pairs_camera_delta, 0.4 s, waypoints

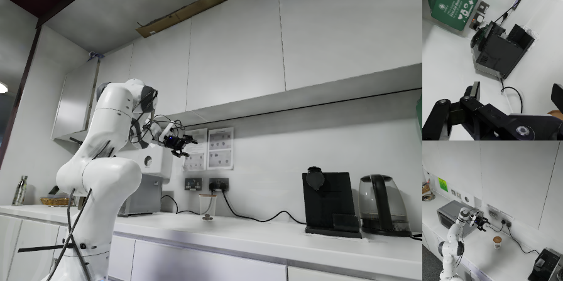R -96 47 1124, 88 26 -39, -45 72 -53, 88. Camera 130, 3 -96 26

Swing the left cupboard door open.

position x=-46 y=-67 z=+100 rotation rx=-19.9 ry=-12.0 rz=-19.8
